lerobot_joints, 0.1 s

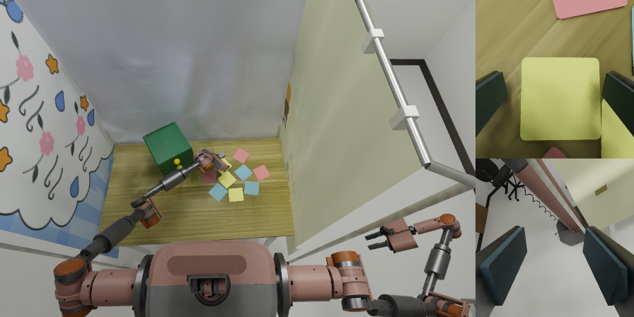R joints 80 -26 -64 -62 104 128 -83, 153 -638 229, -18 80 -58, 83 -20 -53, 44. L joints -131 -103 150 -45 -29 51 -4, 630 -3 29, 31 -36 -88, -73 -69 3, 78. Camera -8 -49 1373, 44 -3 -90, -2 -100 2
{"right_j1.pos": 80.4, "right_j2.pos": -26.0, "right_j3.pos": -64.5, "right_j4.pos": -62.1, "right_j5.pos": 103.7, "right_j6.pos": 127.9, "right_j7.pos": -83.0, "right_grip.pos": 57, "left_j1.pos": -130.5, "left_j2.pos": -103.0, "left_j3.pos": 149.5, "left_j4.pos": -44.7, "left_j5.pos": -28.6, "left_j6.pos": 50.9, "left_j7.pos": -4.1, "left_grip.pos": 100}

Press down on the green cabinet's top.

{"right_j1.pos": 80.6, "right_j2.pos": -25.6, "right_j3.pos": -64.1, "right_j4.pos": -62.2, "right_j5.pos": 103.9, "right_j6.pos": 127.9, "right_j7.pos": -83.0, "right_grip.pos": 55, "left_j1.pos": -130.9, "left_j2.pos": -103.4, "left_j3.pos": 148.8, "left_j4.pos": -43.4, "left_j5.pos": -30.0, "left_j6.pos": 50.4, "left_j7.pos": -2.7, "left_grip.pos": 100}
